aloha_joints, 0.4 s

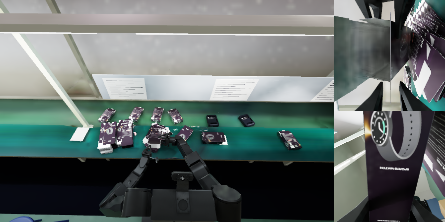R joints -41 -7 28 -36 -114 -6 64, 528 135 112, 8 100 1, -39 4 -92, 42. L joints 4 -35 -35 91 -59 14 -16, 456 211 106, 97 -25 0, 0 1 -100, 21. Camera -100 66 1247, 64 0 -77, 1 -100 0
[0.073, -0.605, -0.602, 1.590, -1.022, 0.245, -0.273, 0.21, -0.710, -0.131, 0.489, -0.622, -1.981, -0.099, 1.115, 0.42]

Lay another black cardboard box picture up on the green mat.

[-0.072, -0.703, -0.571, 1.727, -1.029, 0.291, -0.319, 0.22, -0.710, -0.131, 0.489, -0.622, -1.981, -0.099, 1.115, 0.40]
